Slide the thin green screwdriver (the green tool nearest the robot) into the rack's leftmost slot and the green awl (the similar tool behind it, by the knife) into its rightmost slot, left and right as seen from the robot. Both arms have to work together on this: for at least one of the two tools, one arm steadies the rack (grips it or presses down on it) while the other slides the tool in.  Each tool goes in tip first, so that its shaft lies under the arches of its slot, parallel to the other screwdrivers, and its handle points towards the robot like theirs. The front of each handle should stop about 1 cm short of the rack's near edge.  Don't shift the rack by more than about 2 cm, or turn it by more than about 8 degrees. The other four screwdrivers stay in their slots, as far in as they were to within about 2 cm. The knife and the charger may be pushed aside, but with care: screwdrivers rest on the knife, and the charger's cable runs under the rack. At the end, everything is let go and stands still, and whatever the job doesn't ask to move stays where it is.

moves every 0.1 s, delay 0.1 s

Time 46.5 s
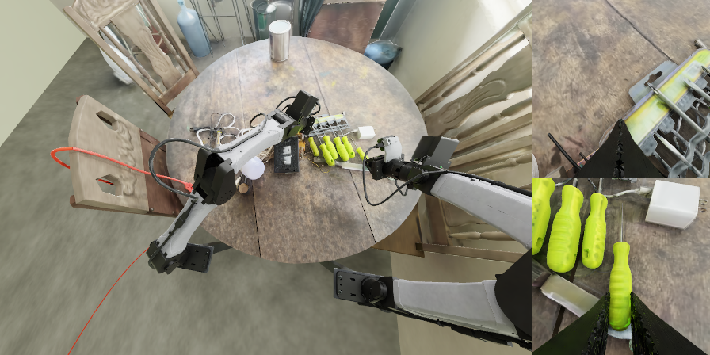C570 R586639315479576561596504529021 L532637362536569563587500450000

R502489513504501497490 L499508495498500502500
R501493508503501498490 L499508495498500502500
R501498503 L499508495498500502500
R502498503 L499508495498500502500
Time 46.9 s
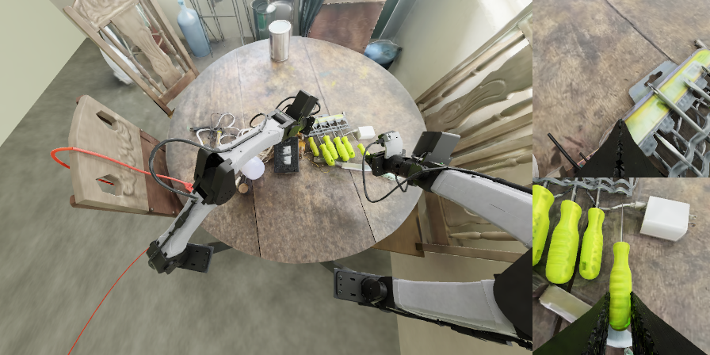C570 R586636317481576563596501528021 L532637362536569563587500450000

R502498503 L499508495498500502500
R501497503 L499508495498500502500
R501498502 L499508495498500502500
R501498502 L499508495498500502500
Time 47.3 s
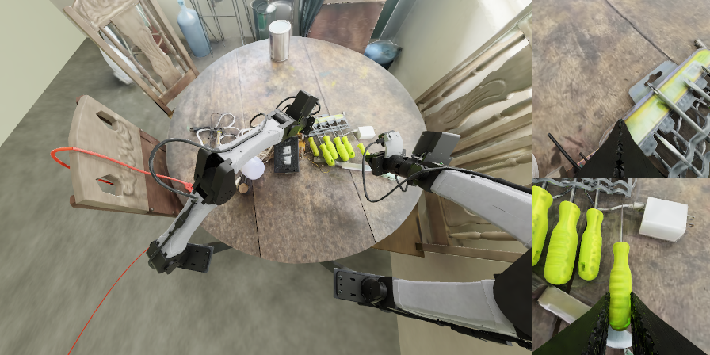C570 R586636318481575563596501528021 L532637362536569563587500450000

L499508495498500502500
L499508495498500502500
L499508495498500502500
L499508495498500502500
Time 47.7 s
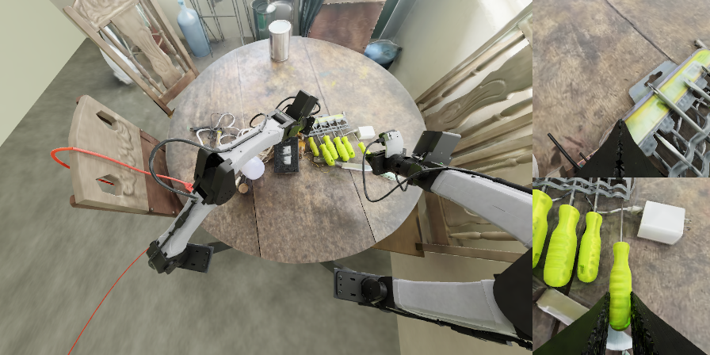C570 R587636318482575564596500528021 L532637362536569563587500450000

R497503501 L499508495498500502500
R496504502 L498508495498500502500
R495505502 L499508495498500502500
R493507503 L499508495498500502500
R493508504 L499508495498500502500
R495507503 L499508495498500502500
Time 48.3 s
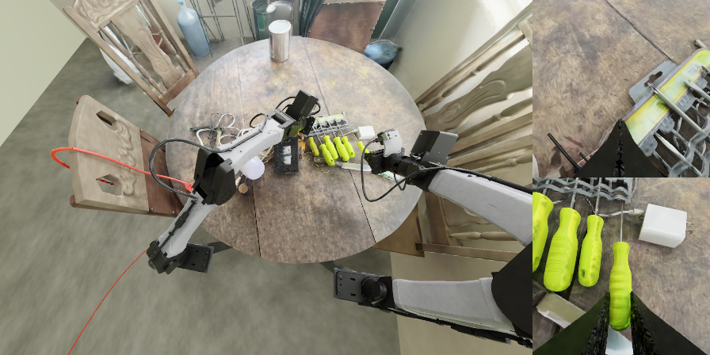C570 R585636319481574565596500528021 L532637362536569563587500450000

R497505504 L499508495498500502500
R498502505 L499508495498500502500
R498501505 L498508495498500502500
R498500505 L499508495498500502500
